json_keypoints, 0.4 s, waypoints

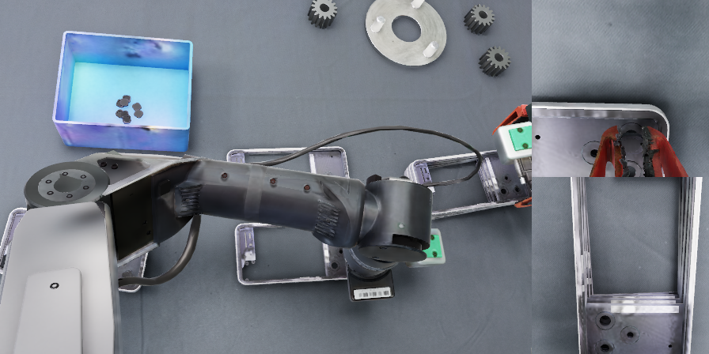R 368 -263 94, -2 19 -98, 100 6 -1, 93. L 267 -46 24, 0 -19 -98, -100 1 -1, 9. Camera 163 197 696, 31 -19 -93, -9 -98 17
{"right": {"points": [370.5, -286.0, 212.0, 312.0, -266.2, 94.7, 424.6, -259.5, 93.9]}, "left": {"points": [266.3, -23.9, 142.4, 252.3, -46.1, 24.4, 281.1, -46.5, 24.6]}}

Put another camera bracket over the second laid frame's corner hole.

{"right": {"points": [370.3, -285.8, 212.0, 311.3, -266.1, 94.7, 425.0, -259.3, 93.9]}, "left": {"points": [265.3, -23.9, 140.8, 243.5, -46.0, 22.8, 287.3, -46.6, 23.0]}}
